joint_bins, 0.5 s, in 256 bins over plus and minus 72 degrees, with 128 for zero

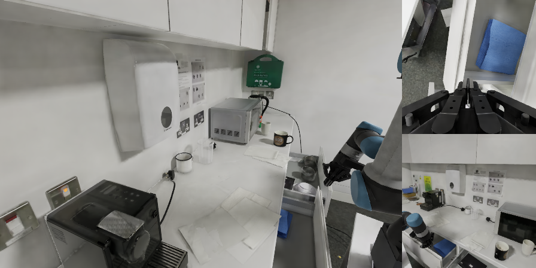R joints -268 -101 155 -141 -70 -188, 227 -232 43, 33 6 -94, 93 17 34, 1. Camera 412 699 576, 41 -84 -35, -90 -44 -2

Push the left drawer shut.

124 142 130 114 128 124 0
